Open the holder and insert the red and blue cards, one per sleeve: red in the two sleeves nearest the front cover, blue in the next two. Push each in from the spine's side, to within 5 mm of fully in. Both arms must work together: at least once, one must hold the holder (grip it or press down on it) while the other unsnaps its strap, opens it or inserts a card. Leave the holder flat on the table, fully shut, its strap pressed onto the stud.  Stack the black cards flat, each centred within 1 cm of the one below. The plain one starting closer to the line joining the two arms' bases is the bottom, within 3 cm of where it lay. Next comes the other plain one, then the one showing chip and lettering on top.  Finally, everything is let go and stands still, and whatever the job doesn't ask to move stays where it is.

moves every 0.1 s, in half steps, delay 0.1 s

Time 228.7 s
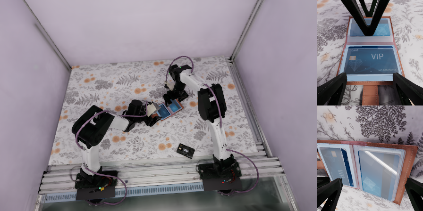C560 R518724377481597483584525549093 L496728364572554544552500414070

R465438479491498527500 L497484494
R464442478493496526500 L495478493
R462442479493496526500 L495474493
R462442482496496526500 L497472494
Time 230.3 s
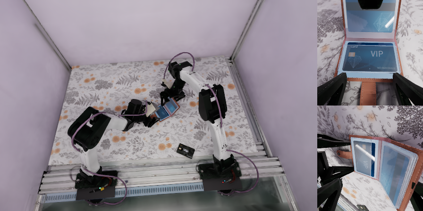C560 R511714372465591476577542547093 L493728361569560541553497415070

R518506513505502491500 L512474511510502492500
R518510513505502491500 L512476511510502492500
R516510512504502493500 L510476509511502494500
R512508511503502494500 L510478509510502495500
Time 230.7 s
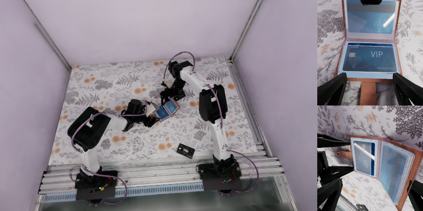C560 R511714372467591477578541548093 L494727362569559541553497415070

R507506507 L509480508507502495500
R504504504 L507482507506502497500
R502504504 L507486504
R500504503 L506490503
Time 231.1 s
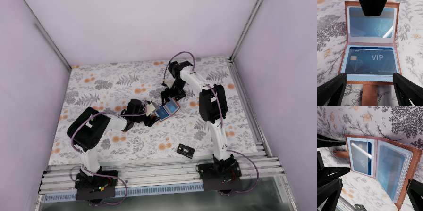C560 R512714373469592478578538549093 L494726362570557543553498415070

L506494503
L504496501
L504498501
L503498503
L503498503
L502498504
L503498503
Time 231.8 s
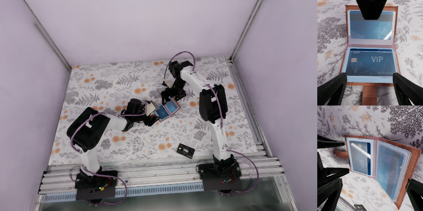C560 R513714373469592478579538549093 L494725363571556543553498415070

R499504499
R499504499
R499504499 L499504499
R499504499 L499504499
L490498493500500500460
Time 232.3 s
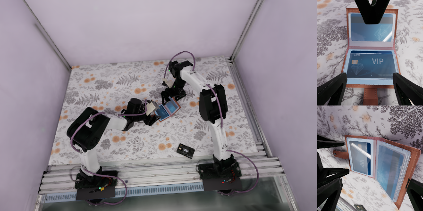C560 R513714373469592478579538549093 L495724363571556543553498415070

L481494488500500500460
L464486478491496498469
L446480464484490494493
R496502496 L434490459460474485500
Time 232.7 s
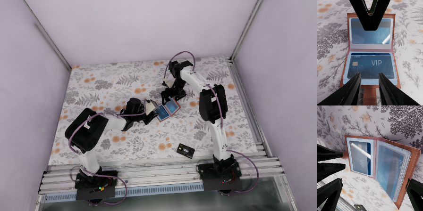C560 R513714373469592478579538549093 L494721362572554544553498415027

R493500493497502503500 L434504456437460478500
R481494485496502507500 L443520456416448470500
R471490479492504512500 L444530452402440465500
R457484469488504519500 L444534452399436465500
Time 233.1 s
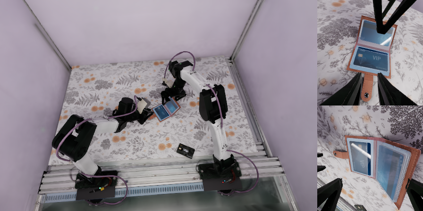C560 R512714373468592478579539548093 L486715359571554545564475427025

R449478461484504526500 L445534453399434465500
R441478455480502531500 L445532453399430462500
R434476451479500532500 L445532450396428463500
R433480452482500532500 L444536449398426464500
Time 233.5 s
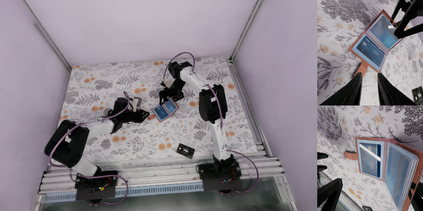C560 R508713371459587474576549543093 L481715356569558543572440465025

R432486449482498529500 L447534452399426465500
R441502455484498523500 L454540456414438470500
R447506460491498519500 L463544461425448478500
R459516468494500513500 L473546465447466487500
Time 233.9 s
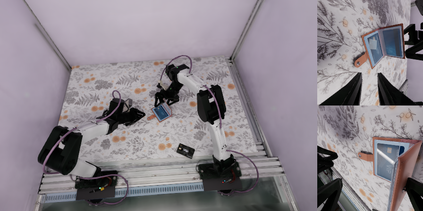C560 R500713366450580468570560540093 L475714353567562541563423513025

R468522473495500509500 L479542470463478496500
R474516481499500507500 L482536473476488500500
R480514487499500507500 L483532477480492501500
R485514487 L483532477485494502500
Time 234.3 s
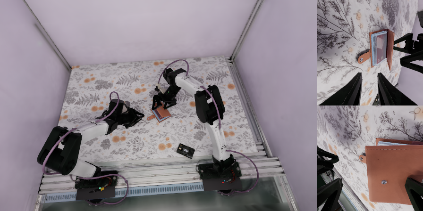C560 R497717364447578467568562538093 L474715352566564539557423529025

R489512485 L483532477486494504500
R489510485 L485528481486496504500
R491508483 L491516489492498503500
R491504483 L496506499
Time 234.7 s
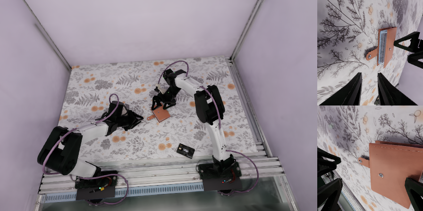C560 R496718365446578468568563538093 L473719349565566537557425534025

R492504482
R493504480
R492502482
R494502483
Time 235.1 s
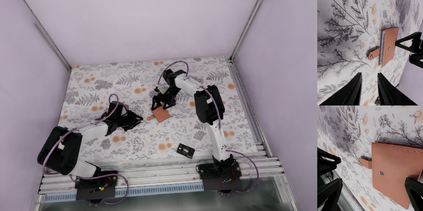C560 R496718365446578468568563538093 L472719348565567536557426536025

R494502483
R494502483
R495502485
R495502485
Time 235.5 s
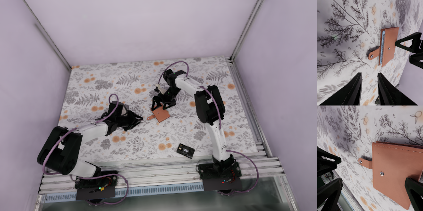C560 R496718364445577468567563539093 L472719348565567536557426536025

R496502486
R497504489
R498504490
R498504490
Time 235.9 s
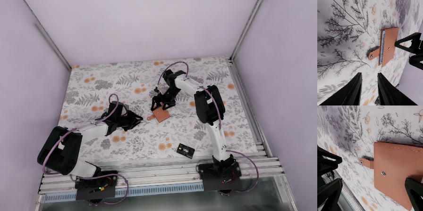C560 R495718364445577468567564538093 L472719348565567536557426536025

R498504493
R498504493
R498504493
R498504493
R498504493
R498504493
R498504493
R498504493
R498504493
R498504493
R503502494499498499460
R506500497499498499460 L500496503
R513494506500500500460
R525488526503502500460
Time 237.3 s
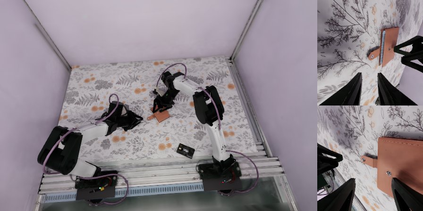C560 R494719361446576465566565538051 L472719349565567536557426535025

R537494534501504501460
R543498539503502503470
R546504547503502506488 L501502501
R549510550505502507500 L506502503499500501500
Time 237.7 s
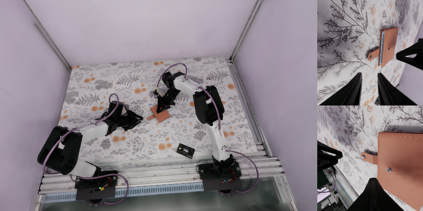C560 R496719360446575462566566536000 L472719349565567536557426535025

R546510550506502508500 L517506510496498507500
R543508547508500510500 L529510516492500512500
R542506546508500510500 L539516519488498516500
R540508545505500510500 L545522516484498521500
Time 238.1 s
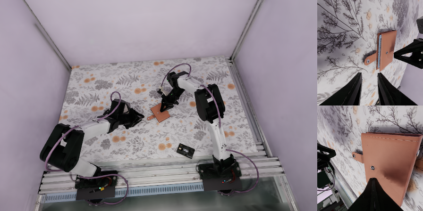C560 R501722363444573462565568535000 L475719352562569537560427534025

R535506542506500508500 L530524508483496519500
R530500541507500507500 L518524501484494515500
R524494536509500505500 L502522491485494511500
R521488533509500505500 L498518487488494508500
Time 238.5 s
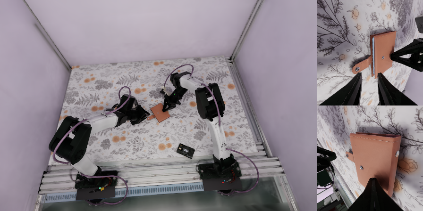C560 R503725365442571460563570533000 L481720356558574534565433536025

R519488533509502502500 L498514487490496505500
R520490532509502502500 L499510489492498503500
R520490534509502502500 L501508490493498502500
R520490534509502502500 L501508490493498502500
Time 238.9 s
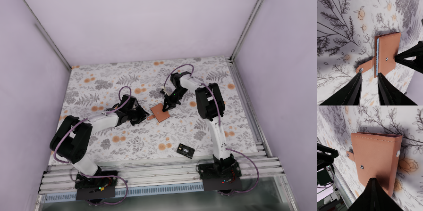C560 R503725365442571460562570534000 L480721356555576533566436538025

R518492530507502501500 L501506490494498500500
R513498515 L501506493
R506502503 L501504496
R500504497
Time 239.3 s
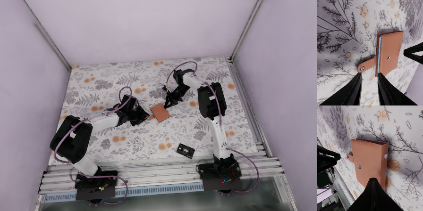C560 R506723369440571464562570535000 L480722355555577532566437540025

R501504499
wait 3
R497508494 L496512496
R492516490 L491522495
R492520490 L493530496
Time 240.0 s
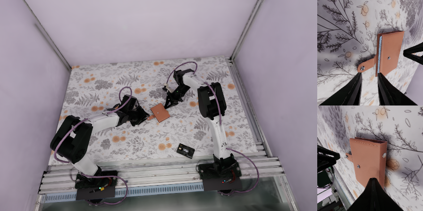C560 R506724369440571463562570535000 L481722354555578531566437541025

R494524489 L494532497
R494522492 L500526500
R495522493 L502518504
R495520493 L507510507
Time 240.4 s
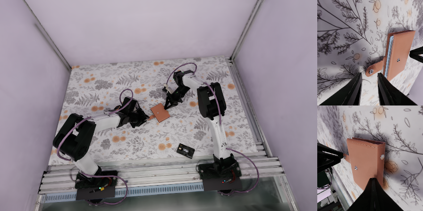C560 R506725369440571464561570536000 L480727354554579530567438542025

R495518490 L512506511
R497518489 L518504513
R497516489 L522502515
R497516489 L519496512
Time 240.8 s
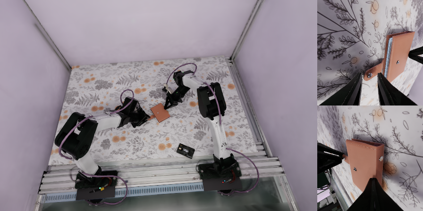C560 R506726369440571464561570537000 L482727355555578531566437541025

R497514489 L513490509
R498514487 L512482508
R498514487 L513474509
R498514487 L519464512
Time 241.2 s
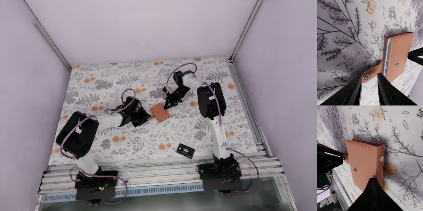C560 R506726369439571464561570536000 L482727355553579531567438542025

R498514487 L523458516
R498514487 L536452522504502496500
R498514487 L548446530507502493500
R498514487 L554454536508502494500
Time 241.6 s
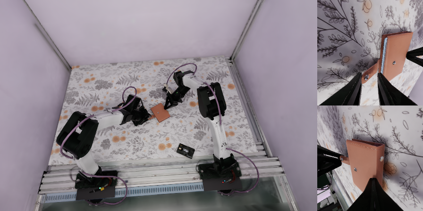C560 R506726369439571464561571536000 L484725356552580529568440543025

R498514487 L550472534504500498500
R499514489 L539496525496498507500
R499514489 L535506518491498513500
R499514489 L532504515491498516500
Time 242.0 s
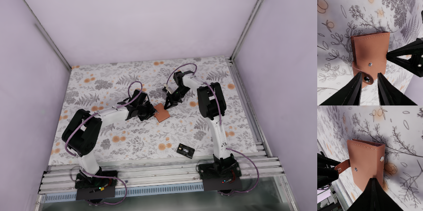C560 R506726369439571464561571536000 L492721361553579530568439541025

R499514489 L530504514491498516500
R499514489 L530504514492500515500
R499514489 L530502514493500510500
R499514489 L515502508495500509500
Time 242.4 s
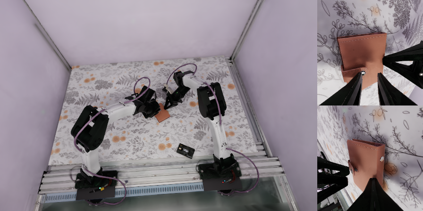C560 R506726369439571464561571536000 L498722364547584526572446543025

R499514489 L502506504492498512500
R499514489 L497508503491498513500
R499514489 L502510504493498510500
R499514489 L501512501496498507500
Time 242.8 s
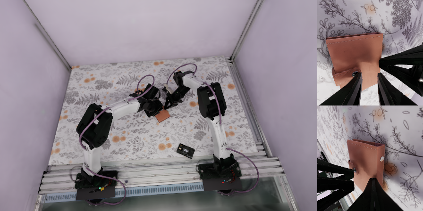C560 R506726369439571464561571536000 L500722365543587524575451545025

R499514489 L497514497497498506500
R499514489 L496512499
R499514489 L497512500
R499514489 L497514500
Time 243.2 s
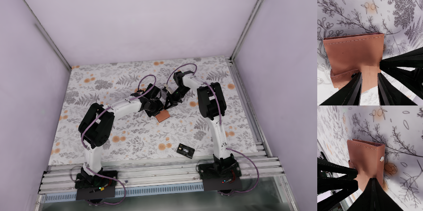C560 R506726369439571464561571536000 L500723365542588523575452545025

R499514489 L497514500
R499514489 L497514500
R499514489 L497514500
R499514489 L497514500
R499514489 L497514500
R499514489 L497514500
R499514489 L497512500
R499514489 L497512500
R499514489 L497512500
R499514489 L497512500
R499514489 L497512500
R499514489 L497512500
R499514489 L497512500
R499504489 L497504500
R499494489 L497494500
R499484489 L497482500
R498474490 L496472499
R498454490 L496454499
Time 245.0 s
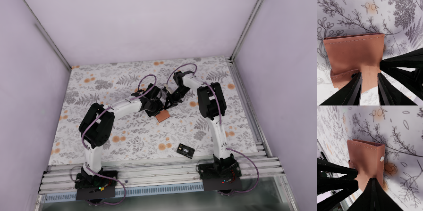C560 R506726369439571464561571536000 L500723365541588523576453546025

R498434490 L497434500
R498436493 L500436500
R499438501 L500444500
R502446507506502503500 L498456496
